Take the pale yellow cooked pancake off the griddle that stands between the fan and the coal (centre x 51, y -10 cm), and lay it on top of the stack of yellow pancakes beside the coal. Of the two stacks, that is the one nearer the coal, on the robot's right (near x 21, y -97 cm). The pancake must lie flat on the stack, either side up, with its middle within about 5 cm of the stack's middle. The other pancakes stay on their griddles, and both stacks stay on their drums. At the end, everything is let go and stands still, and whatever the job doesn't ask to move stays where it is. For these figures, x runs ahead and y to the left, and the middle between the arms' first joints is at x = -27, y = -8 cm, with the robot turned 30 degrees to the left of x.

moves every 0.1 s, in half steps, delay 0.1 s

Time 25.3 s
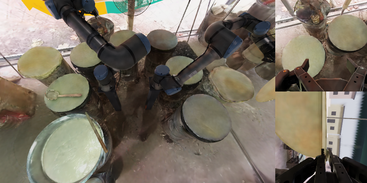C564 R766637373532516407513402488010 L412619469498588547600499505087

R454592544
R433600567
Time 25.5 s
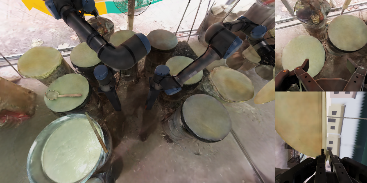C564 R764644374532516406513402488010 L412619469498588547600499505087

R412606589
R407604591
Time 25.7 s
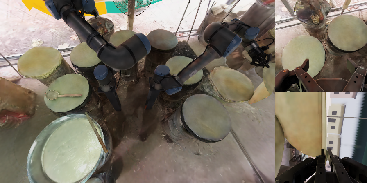C564 R758654380532516406513402488010 L412619469498588547600499505087

R403604597
R404604595
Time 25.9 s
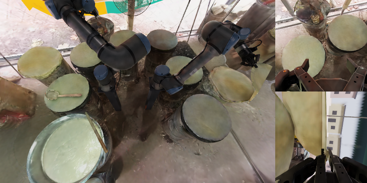C564 R749663389532516406513402488010 L412619469498588547600499505087

R404606595
R404610595
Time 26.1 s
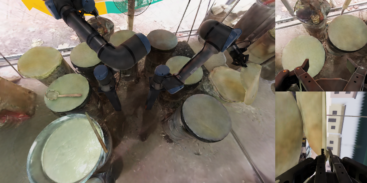C564 R740673397532516406513402488010 L412619469498588547600499505087

R409608591
R415604584
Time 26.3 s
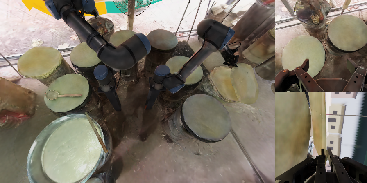C564 R732682406532516406513402488010 L412619469498588547600499505087

R430592568
R441582559
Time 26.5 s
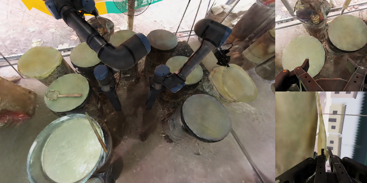C564 R724691413532516407513402488010 L412619469498588547600499505087

R461564539
R471550528
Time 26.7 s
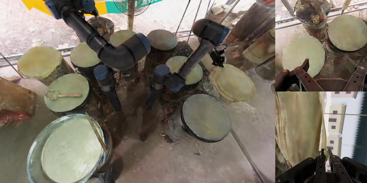C564 R719698418532516407513402488010 L412619469498588547600499505087

R486530513
R492520508
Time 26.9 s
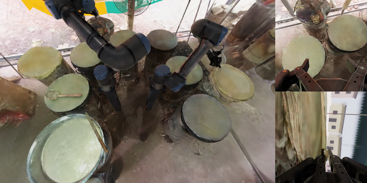C564 R717702420532516406513402488010 L412619469498588547600499505087

R499510503
R499506503
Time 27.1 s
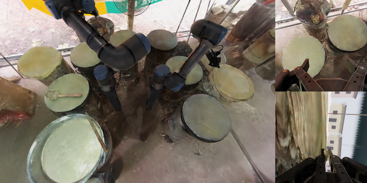C564 R717704420532516406513402488010 L412619469498588547600499505087

hold
hold
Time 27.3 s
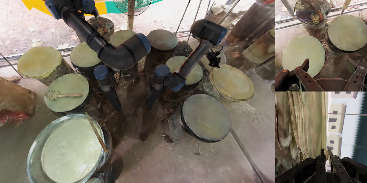C564 R717704420532516406513402488010 L412619469498588547600499505087

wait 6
R499498503500502500519
R498496505500502500519
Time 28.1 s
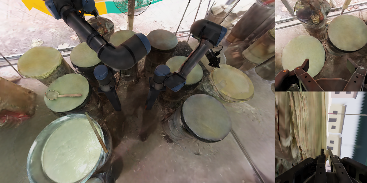C564 R717704421532516406513402488010 L412619469498588547600499505087

R493496510500500500519
R490498513500500500509
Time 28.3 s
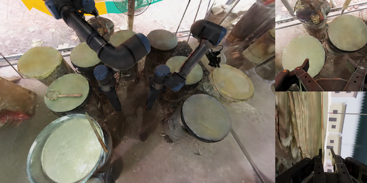C564 R716704421531516406513402488025 L412619469498588547600499505087

R483494525
R479490536
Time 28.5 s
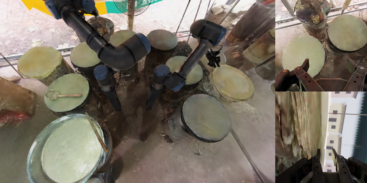C564 R715704423531516406513402488029 L412619469498588547600499505087

R474480544
R474470544
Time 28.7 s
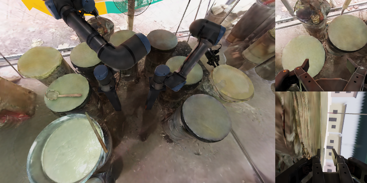C564 R713703426531516406513402488029 L412619469498588547600499505087

R475450542
R479434536
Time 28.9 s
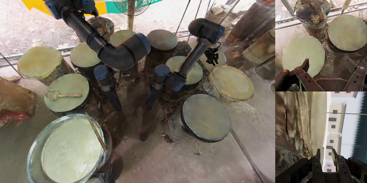C564 R711700430531516406513402488029 L412619469498588547600499505087

R485426526
R488426518
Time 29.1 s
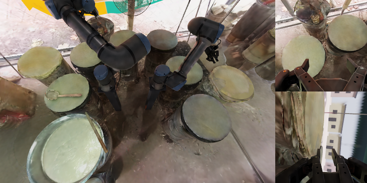C564 R709694433531516406513402488029 L412619469498588547600499505087

R494442511
R497458508
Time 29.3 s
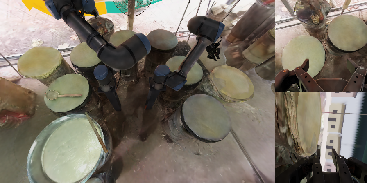C564 R708688435531516406513402488029 L412619469498588547600499505087

R499480503
R498490501
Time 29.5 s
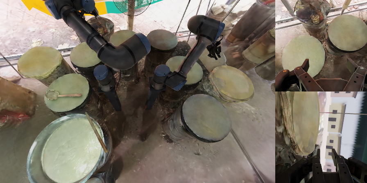C564 R708685435531516406513402488029 L412619469498588547600499505087

R500496500
hold
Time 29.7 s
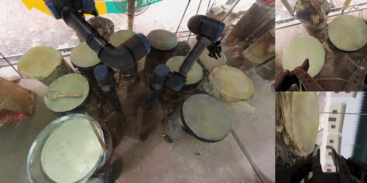C564 R708684435531516406513402488029 L412619469498588547600499505087

hold
hold
